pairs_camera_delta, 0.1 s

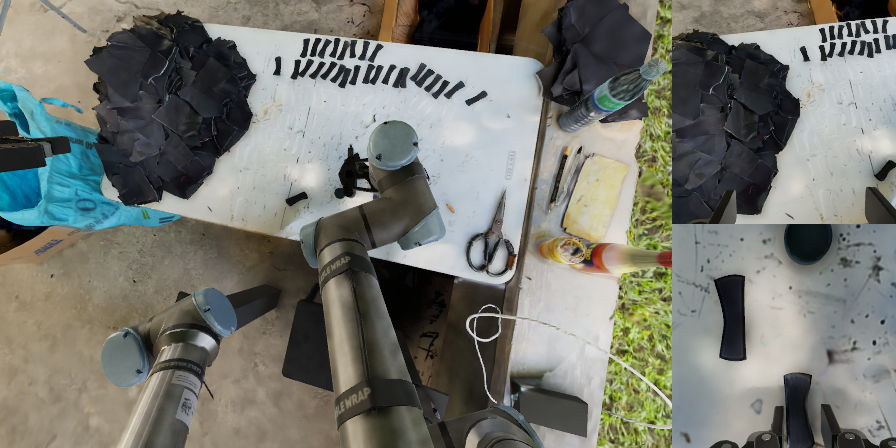R 127 -77 704, 14 14 98, 6 -99 13, 28. L -404 -121 368, 24 -38 89, 95 30 -13, 87. Camera 724, -13 -10 -99

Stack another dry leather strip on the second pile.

R: position x=+15 y=-46 z=-20 rotation rx=+2.2 ry=+0.9 rz=+9.1 grip=-1 | L: position x=+0 y=+0 z=+0 rotation rx=+0.1 ry=+0.0 rz=-0.1 grip=+1
